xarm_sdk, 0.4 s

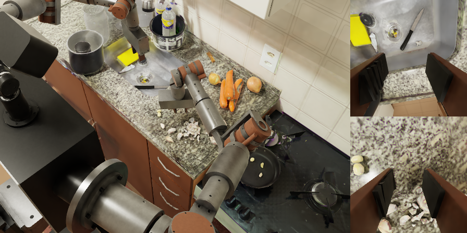R 487 38 184, 26 17 -95, 72 -69 8, 33. L 541 342 235, 6 -1 -100, -22 -98 0, 46. Camera -138 -552 1285, 42 42 -80, 71 -71 0
right.set_servo_cartesian([486.8, 37.8, 183.9, 175.4, -17.4, 47.4])
right.set_gripper_position(394)
left.set_servo_cartesian([540.5, 341.6, 235.1, -180.0, -3.3, -12.5])
left.set_gripper_position(542)

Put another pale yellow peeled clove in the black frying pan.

right.set_servo_cartesian([421.1, 90.0, 175.1, 179.9, -12.3, 52.5])
right.set_gripper_position(398)
left.set_gripper_position(546)
